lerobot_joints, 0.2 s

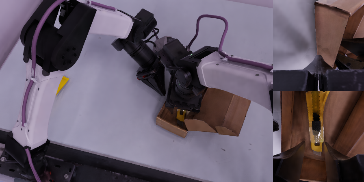R joints 47 115 78 -43 11 45, 261 -30 23, 26 -1 -97, 3 -100 1, 38. L joints -23 128 83 -36 48 -14, 311 34 28, -19 -73 -65, -13 -64 76, 0. Camera -112 3 723, 49 13 -86, 25 -97 0
{"right_j1.pos": 47.0, "right_j2.pos": 114.7, "right_j3.pos": 77.7, "right_j4.pos": -43.2, "right_j5.pos": 10.6, "right_j6.pos": 45.0, "right_grip.pos": 43, "left_j1.pos": -22.9, "left_j2.pos": 127.7, "left_j3.pos": 82.7, "left_j4.pos": -36.2, "left_j5.pos": 48.4, "left_j6.pos": -13.9, "left_grip.pos": 0}

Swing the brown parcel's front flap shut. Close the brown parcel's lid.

{"right_j1.pos": 46.7, "right_j2.pos": 112.4, "right_j3.pos": 81.5, "right_j4.pos": -49.4, "right_j5.pos": 10.4, "right_j6.pos": 45.0, "right_grip.pos": 44, "left_j1.pos": -22.9, "left_j2.pos": 127.7, "left_j3.pos": 82.7, "left_j4.pos": -36.2, "left_j5.pos": 48.4, "left_j6.pos": -13.9, "left_grip.pos": 0}
